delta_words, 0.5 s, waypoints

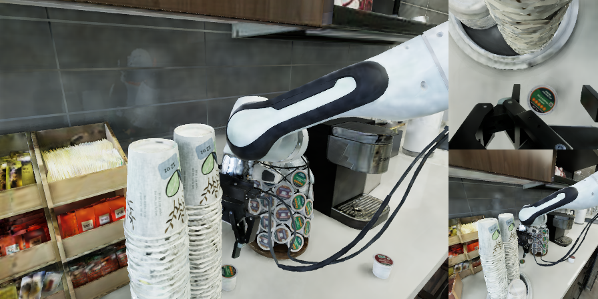R -7 401 499, -21 94 -26, -78 0 63, 69. Camera 528, 0 31 95, 100 1 0

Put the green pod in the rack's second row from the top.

R left 1 away 2 tipaway 0 open 1
